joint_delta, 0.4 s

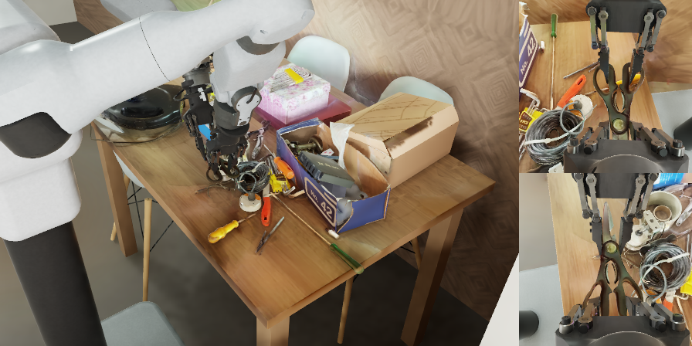R joints 51 66 -112 105 92 -25 -12, 416 -1 139, 4 34 -94, 99 -17 -3, 36. L joints -36 -51 100 -88 -54 5 45, 427 74 134, -16 -56 -81, -98 16 8, 29. Camera -96 -880 902, 46 65 -61, 82 -58 0

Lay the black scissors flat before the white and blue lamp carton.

R500500500500500500500515 L500500500500500500500471
